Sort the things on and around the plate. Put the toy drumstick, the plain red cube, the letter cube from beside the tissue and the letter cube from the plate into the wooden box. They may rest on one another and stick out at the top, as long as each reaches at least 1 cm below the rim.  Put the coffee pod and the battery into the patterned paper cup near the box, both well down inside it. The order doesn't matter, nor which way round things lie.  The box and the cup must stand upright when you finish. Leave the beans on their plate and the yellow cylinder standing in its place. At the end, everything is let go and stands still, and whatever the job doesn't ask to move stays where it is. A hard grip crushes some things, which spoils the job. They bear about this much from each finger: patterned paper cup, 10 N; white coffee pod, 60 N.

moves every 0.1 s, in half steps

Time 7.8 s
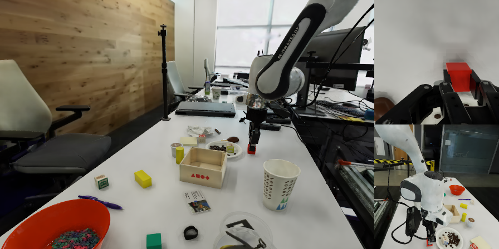C519 R565591435499600500482500402028e621440381

R492396484499504498490
R485392472499508498490
R470408454498508496490
R459428440498508496490
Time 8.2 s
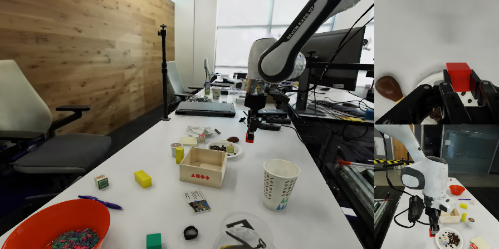C519 R561578433498600500480500402028e630436376

R448452429500506496490
R442470427499506494490
R441484428499506494490
R440490431499508494490
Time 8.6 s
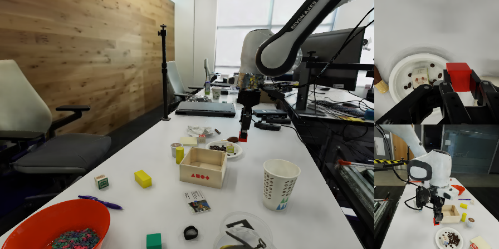C519 R551573422497600500479499402028e631435372

R439494435501508493490
R438498436501508493490
R436500437500508491490
R434502438500508491490
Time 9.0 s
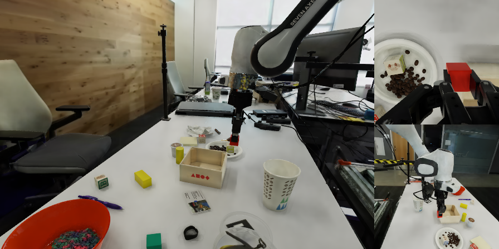C519 R541573411497600500476499403028e627436371

R433502441500508491490
R431502441501508493490
R433506441501508493490
R433510441501508493490
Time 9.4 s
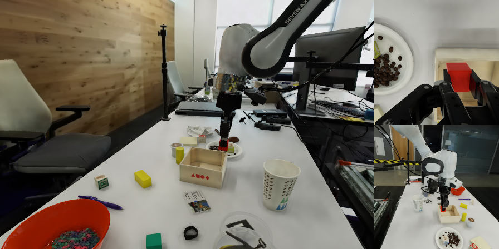C519 R530573402496600499474498403028e622438370

R443532449503506492490
R455554459503504492490
R473548479503504492490
R486556493504504494490
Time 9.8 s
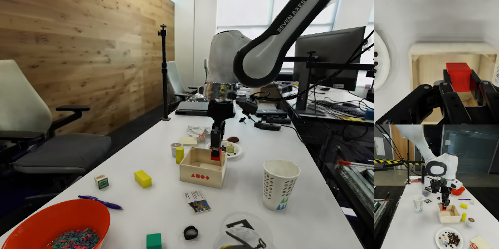C519 R524578395498600499473498404028e615440370

R496554502505504496490
R502552504
R501544502
R503536501
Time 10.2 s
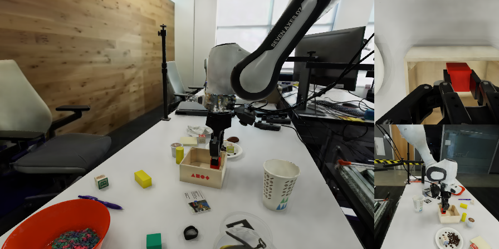C519 R524585395499600499473499404028e610443371

R503530501
R502526499
R502524499
R502522499
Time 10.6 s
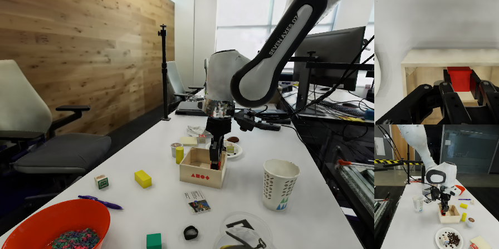C519 R524590395499600499473499404028e607445372

R502522499
R504522498
R502516499
R501510497
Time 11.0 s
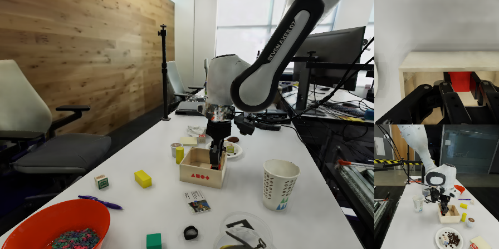C519 R525592395499600499473499404028e606446372

R501504497
hold
hold
hold
